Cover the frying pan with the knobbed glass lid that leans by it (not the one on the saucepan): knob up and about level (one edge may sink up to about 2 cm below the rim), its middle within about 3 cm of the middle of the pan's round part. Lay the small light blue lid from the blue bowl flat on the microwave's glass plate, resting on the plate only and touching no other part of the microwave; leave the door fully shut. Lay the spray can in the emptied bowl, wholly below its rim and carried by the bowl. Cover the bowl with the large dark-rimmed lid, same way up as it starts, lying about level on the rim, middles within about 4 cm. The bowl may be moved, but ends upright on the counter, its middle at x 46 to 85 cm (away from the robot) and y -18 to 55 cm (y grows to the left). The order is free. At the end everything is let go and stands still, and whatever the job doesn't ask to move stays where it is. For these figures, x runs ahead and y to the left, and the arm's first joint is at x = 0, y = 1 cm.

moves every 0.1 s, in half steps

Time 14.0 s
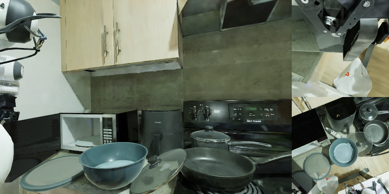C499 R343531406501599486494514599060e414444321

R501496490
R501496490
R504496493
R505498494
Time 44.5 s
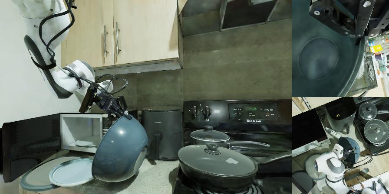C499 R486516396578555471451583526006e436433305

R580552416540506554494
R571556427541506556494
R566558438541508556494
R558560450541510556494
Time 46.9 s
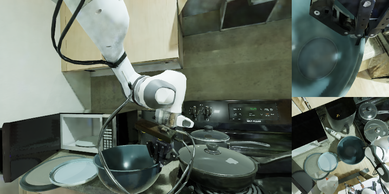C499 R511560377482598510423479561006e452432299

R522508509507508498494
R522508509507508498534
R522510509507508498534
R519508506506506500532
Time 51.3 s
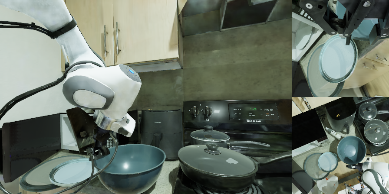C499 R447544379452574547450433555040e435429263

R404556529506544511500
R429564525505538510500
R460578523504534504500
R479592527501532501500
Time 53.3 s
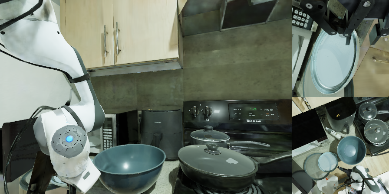C499 R430573388467565568479425562040e436430296

R501496499
R501496499
R500496497
R499496499
R499496499
R499496499
R499496499
R499496499
R500496497
R500496497
hold
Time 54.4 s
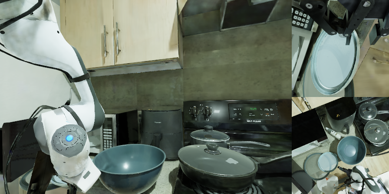C499 R431573388467565568479425562040e436430295

hold
hold
R498500496
hold
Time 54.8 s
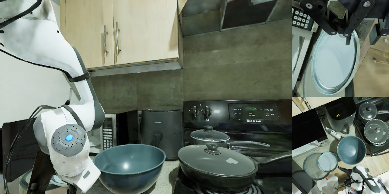C499 R431572388467565568479425562040e436429295

hold
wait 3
R494514513501500501500
R487530526
R478544539504500501500
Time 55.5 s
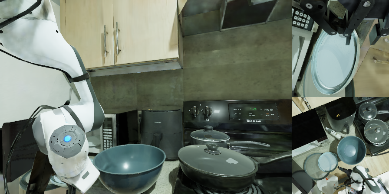C499 R430573388468565569480424562040e436430296

R475558552
R477560552
R480558549
R487546539
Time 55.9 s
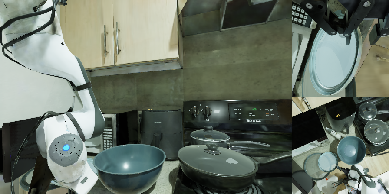C499 R428577392468564570480423561040e436432303

R489532530
R491522522
R492516517
R492514515501498501460
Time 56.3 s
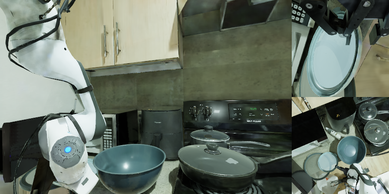C499 R427580394468564570480424561038e436433308

R492514515501498501460
R494514513501498501464
R498512509501500501474
R500508506500500500484
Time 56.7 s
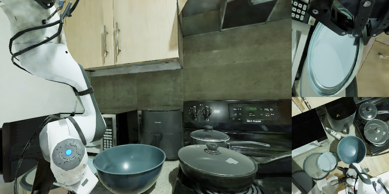C499 R426581396466563570480423560013e436434310

R503506500500500500487
R496492499499500499488
R489480501497500497488
R465456506487500494490
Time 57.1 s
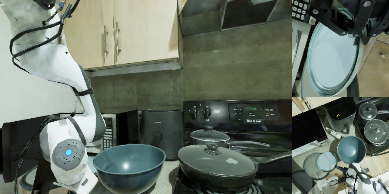C499 R425581397467563570480423560012e435434309

R445432510477500493490
R440424510474502493490
R441424509478500494490
R468440503487500496490
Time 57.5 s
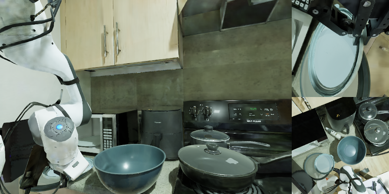C499 R417575399469572563477431568012e432433305

R494458500494502497490
R510472498
R512480495
R511480497
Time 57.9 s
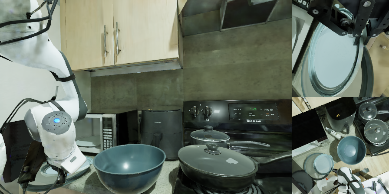C499 R415572399470573561476432570012e431432304

R510478498
R508478500
R506480500
R503486497
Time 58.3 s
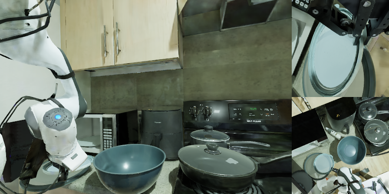C499 R416570400471574561477433570012e431431302

R500494494
R498502493
R498506493
R498506496
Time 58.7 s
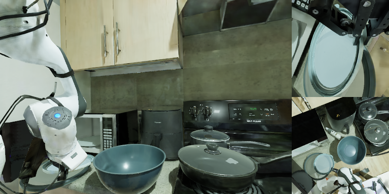C499 R416569399471574561477433570012e431431301

R499504499
hold
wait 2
R493492520499498501490
R487482539497496500490
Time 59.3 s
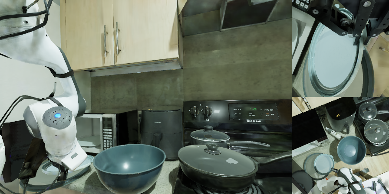C499 R416570399470574560477433570012e431431301

R475464579494492497490
R467450612493490496490
R463448634490492493490
R462454641490494493490
